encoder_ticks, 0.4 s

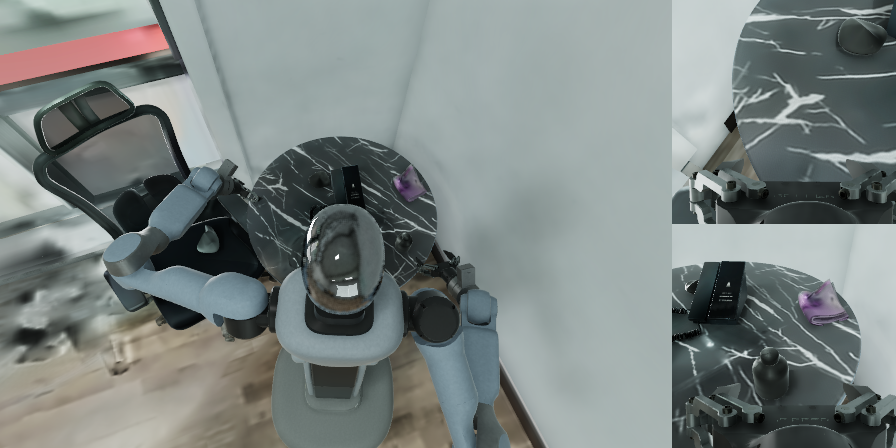R joints -118 70 70 136 26 -29 -31, 298 -321 153, 78 25 -58, 29 -96 -1, 103. L joints -2 -21 47 -84 -56 38 27, 575 350 91, 43 -31 -85, -61 -79 -3, 103. Camera -193 11 1282, 47 0 -88, 3 -100 1
705,2847,2841,3591,2347,1723,1693,103,2025,1804,2585,1098,1407,2476,2354,103

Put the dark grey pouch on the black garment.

705,2847,2841,3591,2347,1723,1693,103,1973,1736,2624,1149,1447,2434,2430,103
